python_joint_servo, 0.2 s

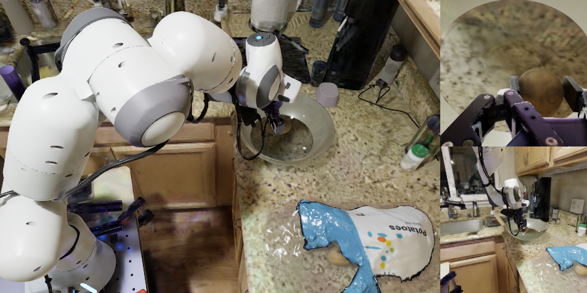R joints -4 29 28 -113 -36 147 48, 609 248 59, 22 -2 -98, 0 100 -2, 53. Camera 251 -358 863, 17 57 -80, 96 -29 0
arm.servo_j([-0.069, 0.510, 0.492, -1.968, -0.622, 2.569, 0.844])
arm.gripper.move(0.053)

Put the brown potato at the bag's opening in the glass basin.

arm.servo_j([-0.054, 0.566, 0.480, -1.918, -0.633, 2.589, 0.849])
arm.gripper.move(0.013)
